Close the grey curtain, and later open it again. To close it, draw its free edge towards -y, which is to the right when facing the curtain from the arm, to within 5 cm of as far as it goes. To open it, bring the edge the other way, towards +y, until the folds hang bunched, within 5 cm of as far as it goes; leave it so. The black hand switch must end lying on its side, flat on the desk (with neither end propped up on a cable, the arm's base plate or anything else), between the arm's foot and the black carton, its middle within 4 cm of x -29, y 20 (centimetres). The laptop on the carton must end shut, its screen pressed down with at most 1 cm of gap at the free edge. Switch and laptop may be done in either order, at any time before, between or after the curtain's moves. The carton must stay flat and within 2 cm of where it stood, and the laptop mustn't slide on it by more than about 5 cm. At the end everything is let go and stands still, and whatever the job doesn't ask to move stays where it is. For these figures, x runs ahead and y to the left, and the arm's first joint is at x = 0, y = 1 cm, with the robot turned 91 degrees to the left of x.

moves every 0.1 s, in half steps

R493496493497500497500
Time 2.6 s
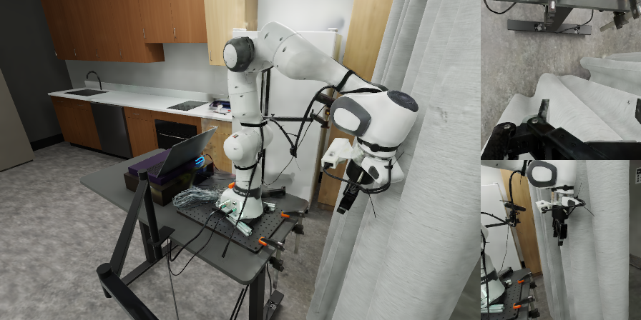C526 R579615407489596525554484583087e512511477

R484490488495502493500
R463474469487504482500
R440458453479506470500
R420434434469506457500
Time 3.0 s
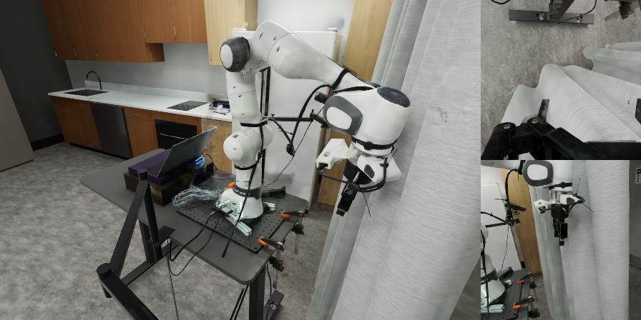C526 R576613401497598520555484582087e508511479

R409416424460506446500
R424402424454500441500
R442398427451496438500
R479396431451492438500
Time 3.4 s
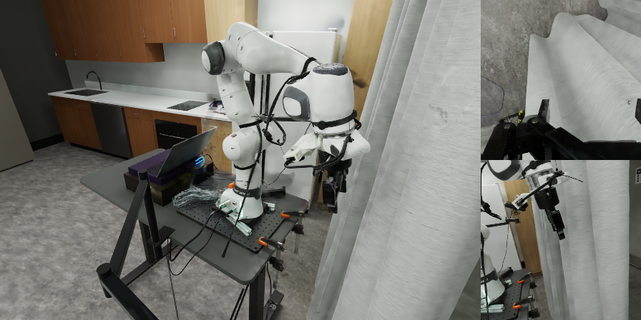C526 R566599386525597498553488584087e492513489

R507398433452488437500
R534396434452484437500
R554396433455482437500
R563394435457482438500
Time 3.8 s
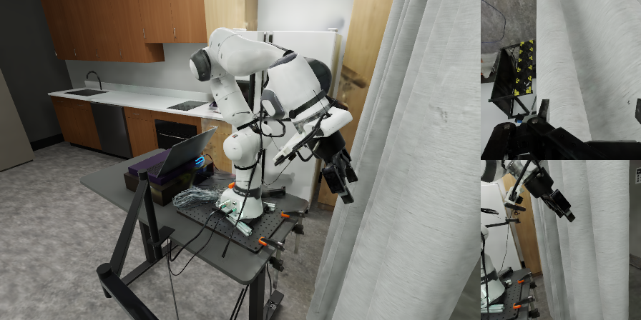C526 R570584374554581479545494589087e481517493

R564392437458482436500
R546402444464486442500
R531410452470490447500
R514428467477494460500
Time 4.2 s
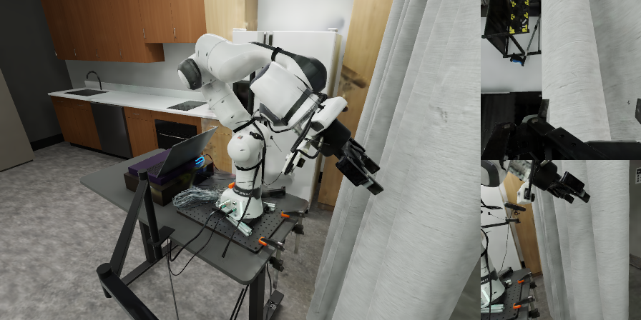C526 R578571365574559469539498592087e471521485

R505440477482496470500
R501458490488496481500
R500472494492498488500
R500482497494498492500
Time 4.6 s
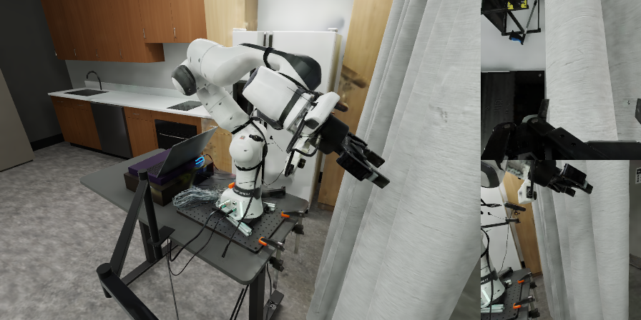C526 R578566363579551467539499592087e466524483

R500488497495498493500
R501492499496498496500
R500494500496498496500
R500494500
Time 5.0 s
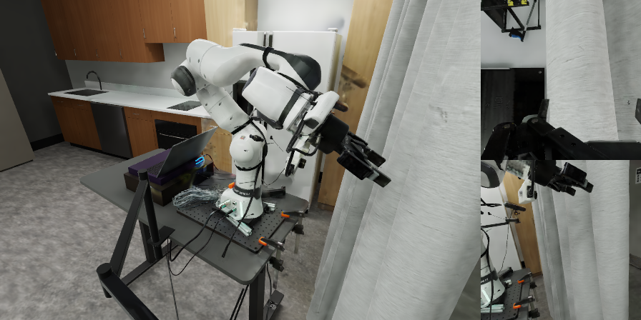C526 R578565363580550467538500592087e466524482

R499496501
hold
hold
hold
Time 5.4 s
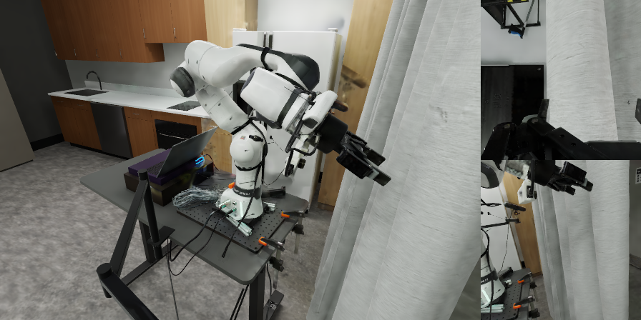C526 R578565363581548467538500593087e465525482

hold
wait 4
R511500497
R521500495
R550500487
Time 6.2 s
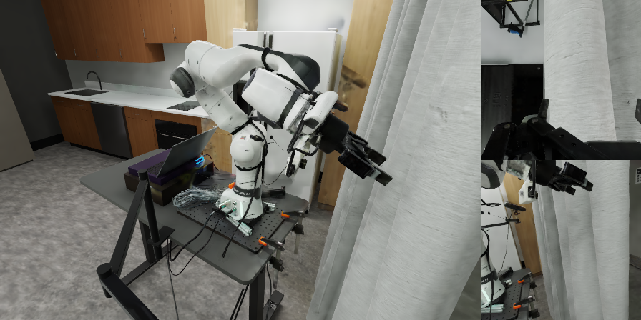C526 R580564363581548467538500593087e465525481

R573502477
R585504467
R587504456
R569502452
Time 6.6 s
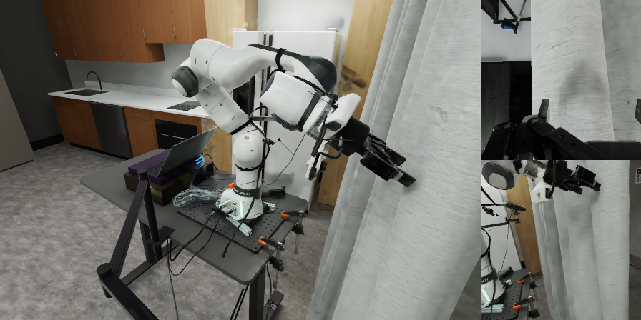C526 R591565362582547468537499593087e468523474

R551498454500502506500
R528496464
R513494471
R508494480499500504460
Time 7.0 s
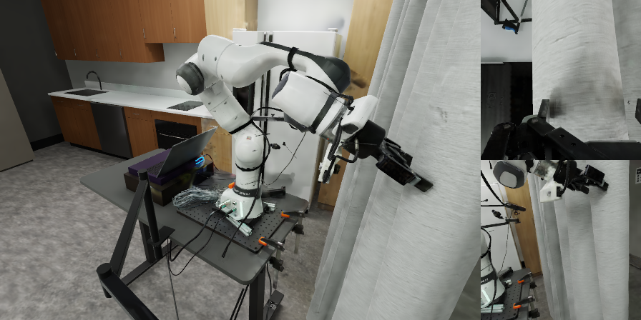C526 R595565359582548467538499593086e473521470

R505494483500500503460
R507494487500500503460
R511496494500498503460
R511496494500498503460
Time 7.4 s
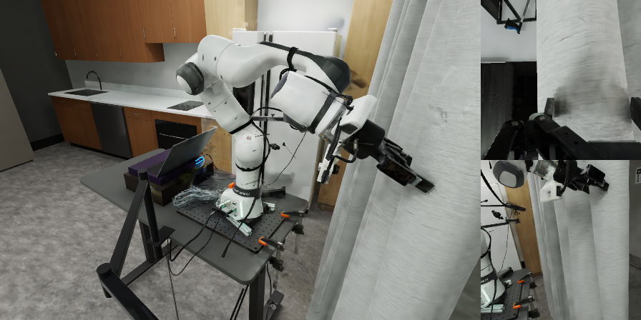C526 R595565358581547467538499592078e473521469

R511496494500498503460
R511496494
R511496494
R511496494
R511496494
R506496481
R502496472
R488496440
R474496410
